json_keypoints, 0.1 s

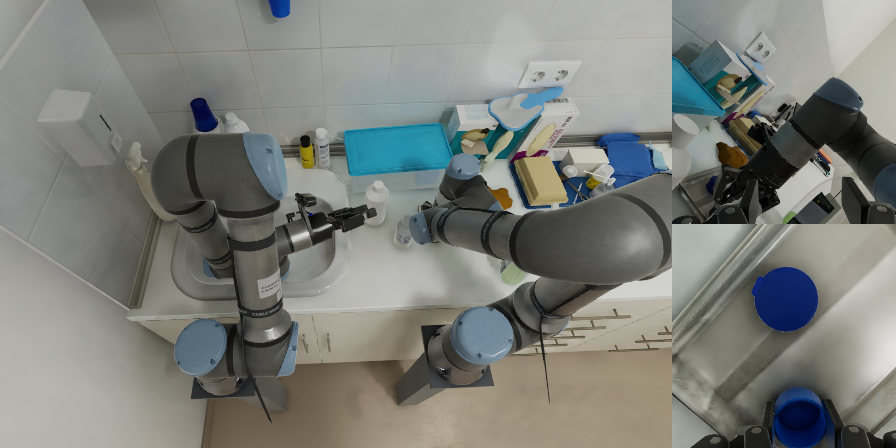R 374 -316 18, -1 0 -100, -71 -71 1, 35. L 320 -84 230, 34 -94 0, -67 -24 71, 60. Camera -195 12 1015, 52 -1 -85, -4 -100 -1
{"right": {"points": [374.3, -316.1, 137.7, 393.1, -296.7, 17.5, 354.0, -335.9, 17.8]}, "left": {"points": [279.6, 28.6, 230.6, 293.6, -94.1, 258.5, 347.1, -74.6, 201.9]}}

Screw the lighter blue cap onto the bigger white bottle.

{"right": {"points": [374.7, -316.0, 143.5, 380.9, -309.1, 23.4, 366.8, -323.2, 23.5]}, "left": {"points": [279.5, 28.5, 230.6, 293.4, -94.1, 258.6, 346.9, -74.7, 202.0]}}
